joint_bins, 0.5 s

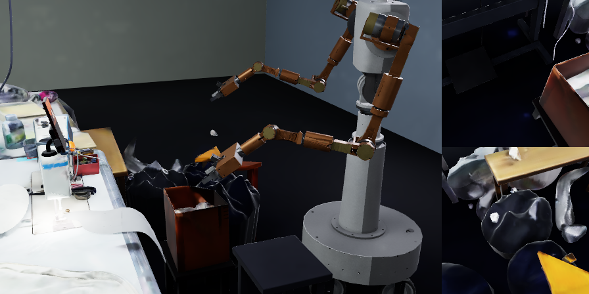R joints 116 -89 -69 -80 12 52 -8, 745 -421 105, 81 2 -58, 2 -100 0, 84. L joints 73 97 -93 -82 9 46 -16, 677 461 32, 79 0 -62, -1 -100 -1, 84. Base. Head 36 50. Camera 475 2136 761, 8 -94 -34, -100 -9 0

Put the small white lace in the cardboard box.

128 128 128 128 128 128 128 254 128 128 128 128 128 128 128 252 147 135 119 128 128
